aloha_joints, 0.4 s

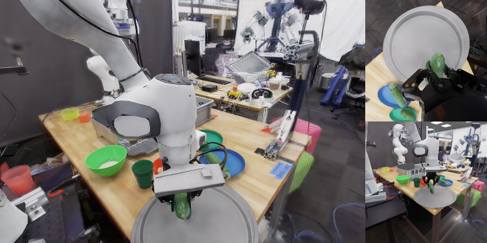R joints -6 18 -20 -141 16 157 -105, 415 -226 79, -1 0 -100, -90 44 1, 41. Camera 235 -518 497, 51 74 -44, 81 -59 -5
[-0.100, 0.315, -0.350, -2.467, 0.285, 2.742, -1.829, 0.47]

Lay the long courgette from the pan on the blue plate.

[-0.011, 0.442, -0.352, -2.178, 0.146, 2.587, -1.611, 0.02]
